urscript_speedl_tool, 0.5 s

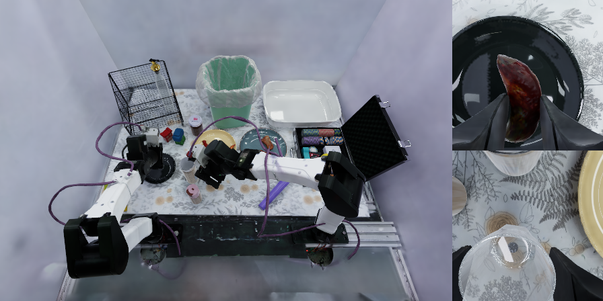R -75 741 319, -62 75 24, 34 -1 94, 58. L -296 764 400, -1 73 68, 100 2 -1, 22. Camera 848, -2 87 50, 100 2 0

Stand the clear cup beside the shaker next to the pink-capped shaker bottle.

speedl(in_tool([-0.083, -0.078, -0.039, 0.04, 0.05, -0.02]), a=5) # right
rq_move(208) # right
speedl(in_tool([0.000, 0.000, 0.000, 0.00, 0.00, 0.00]), a=5) # left
rq_move(206) # left
